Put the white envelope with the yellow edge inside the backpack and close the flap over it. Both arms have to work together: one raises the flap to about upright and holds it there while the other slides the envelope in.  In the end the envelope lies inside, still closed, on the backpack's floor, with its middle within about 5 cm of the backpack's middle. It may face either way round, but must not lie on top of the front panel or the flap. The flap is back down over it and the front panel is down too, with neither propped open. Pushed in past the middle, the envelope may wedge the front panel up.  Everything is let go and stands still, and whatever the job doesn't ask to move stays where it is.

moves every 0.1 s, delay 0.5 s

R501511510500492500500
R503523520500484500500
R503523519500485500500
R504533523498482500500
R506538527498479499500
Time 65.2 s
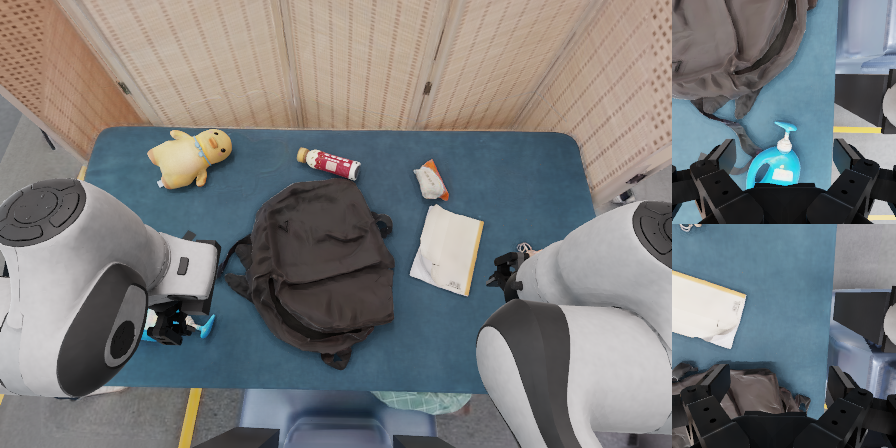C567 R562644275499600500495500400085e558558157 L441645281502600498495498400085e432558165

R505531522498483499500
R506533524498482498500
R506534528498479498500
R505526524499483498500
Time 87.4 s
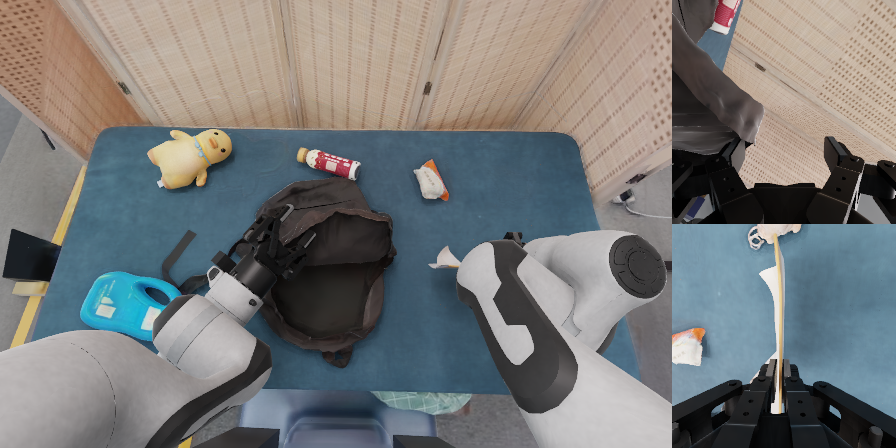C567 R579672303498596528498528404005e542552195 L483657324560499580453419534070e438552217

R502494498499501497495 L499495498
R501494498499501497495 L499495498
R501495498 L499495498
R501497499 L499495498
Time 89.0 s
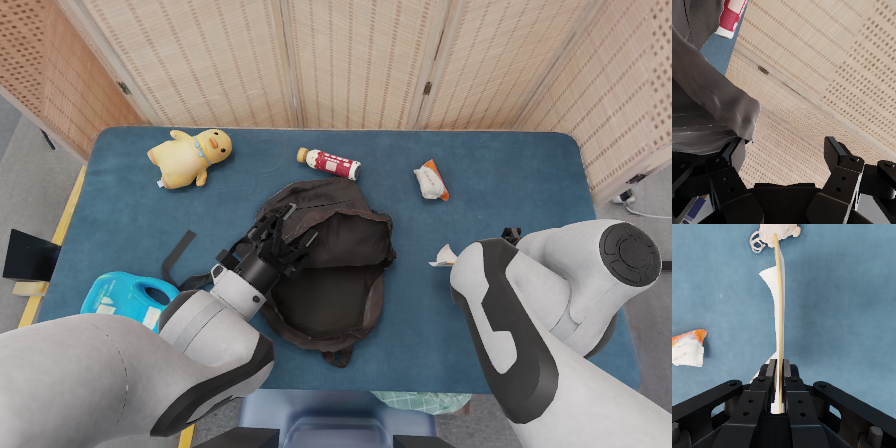C567 R578670303501597526497526403005e539553193 L484660325560500580453419535070e438553221

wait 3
R485501498502499501495 L501499500
R471502494504498501495
R458502491505497501495 L501498500
R451501487507496500495 L501498500
R451498484508496499495 L501498500
R454495483508496498495 L501498500
R457493482509497498495 L501498500
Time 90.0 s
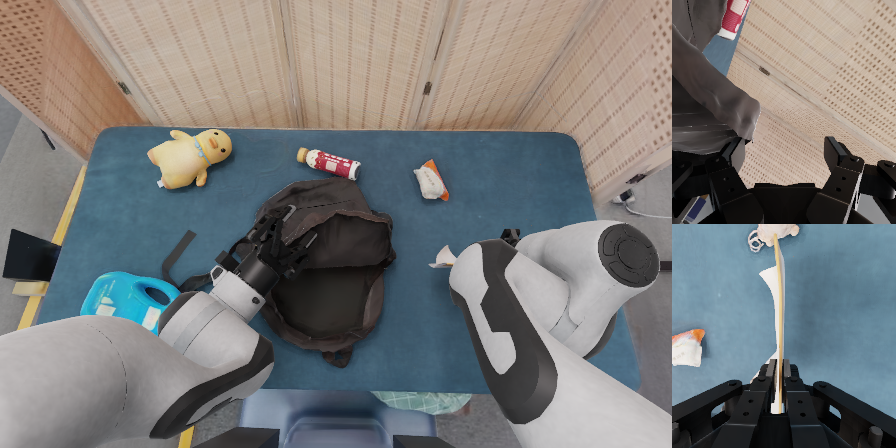C567 R577671303501597525498525403005e539553193 L483660325560501580453419536070e438553221

R458492483509497498495 L501498500
R459493483509498499495 L501498500
R458494483509498499495 L501498500
R458495484509499499495 L502498500
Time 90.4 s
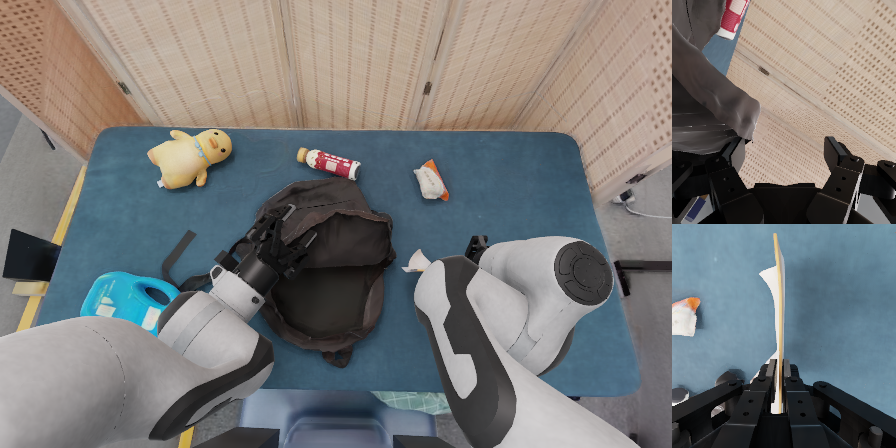C567 R562673301497596529501529404005e537554189 L483660325560501580453419536070e438553220

R459496484510499499495 L502498499
R459498484510500500495e501506474 L502499499
R459500484511500500495 L502499499
R460501485510501500495 L502500499
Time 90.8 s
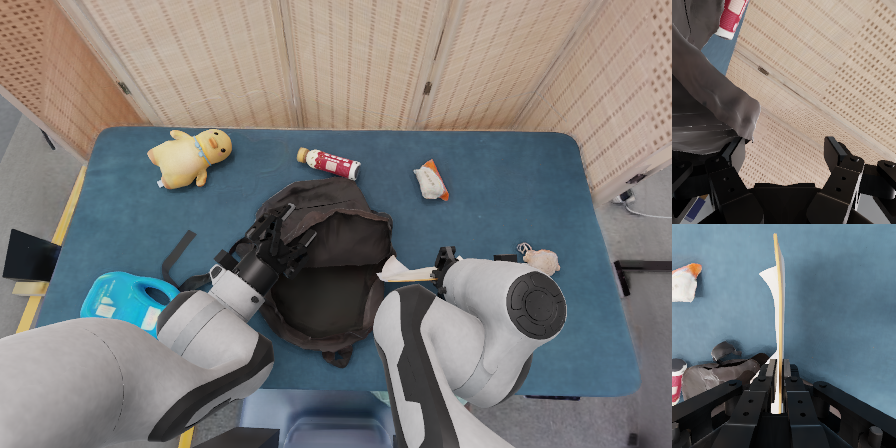C567 R546674297496594535507535407005e534555180 L483659325560501580453419536070e438553220

R459505485510501501495 L502500499
R458509486510502502495 L502500499
R458512487510503502495 L502500499
R458516486509503503495e496494534 L502500499
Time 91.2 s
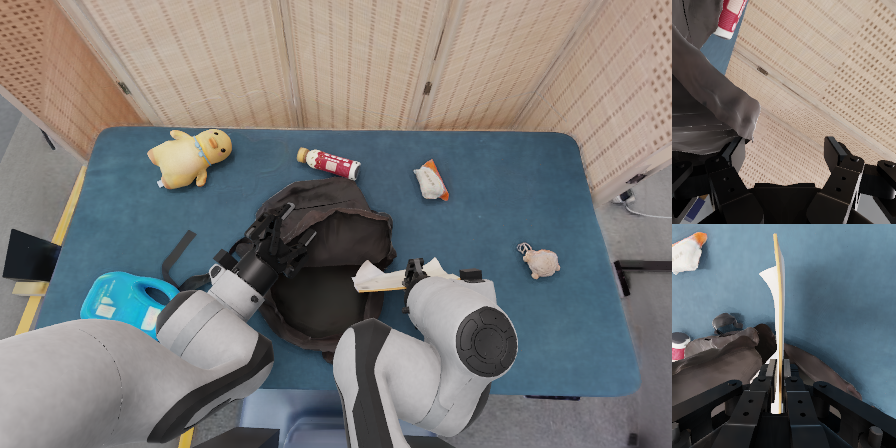C567 R533674294495591541509541409005e533557175 L483659325560501580453419535070e438553219

R458517487509504503495
R460517488508504503495e481501536
R460516491508504503495
R458514494509505503495
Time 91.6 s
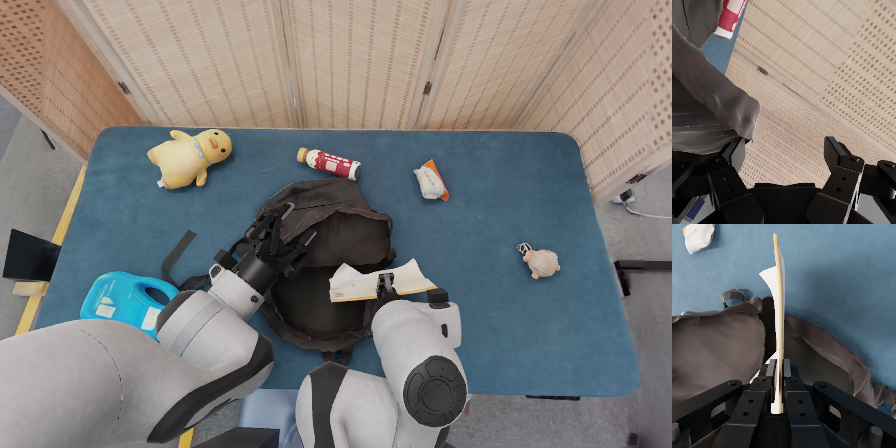C567 R518675290496585552510553415005e533557174 L483659325560501580453419536070e438553219

R458512495509505503495
R469516510510504502495
R483520527511503499495
R496520534510503497495
